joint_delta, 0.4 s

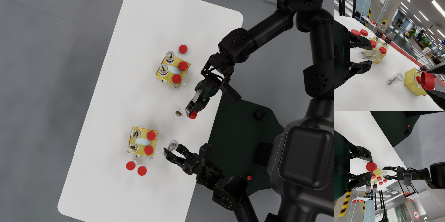R joints -37 -68 54 -124 7 -10 43, 361 -58 201, 14 73 -66, 57 49 66, 41. L joints 14 31 -36 -138 -33 54 -8, 409 111 107, 83 -22 -52, -54 -57 -62, 38. Camera 441 39 1372, 2 -6 -100, -95 -31 0

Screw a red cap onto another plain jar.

R548563515516655495393496 L407471328550336615503485
